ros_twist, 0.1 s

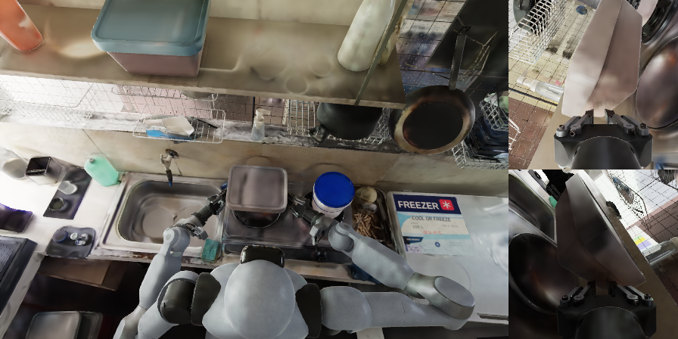R 453 -91 251, 65 73 -20, 50 -22 84, 21. L 449 146 251, 80 -60 -5, -26 -26 -93, 20. Camera -81 17 1282, 53 3 -85, 8 -100 2

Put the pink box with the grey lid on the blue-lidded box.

right_twist: {linear: {x: -0.039, y: 0.043, z: 0.189}, angular: {x: 0.05, y: -0.09, z: 0.14}}
right_gripper: {position: 0.020}
left_twist: {linear: {x: -0.030, y: 0.048, z: 0.188}, angular: {x: 0.05, y: -0.05, z: -0.05}}
left_gripper: {position: 0.020}
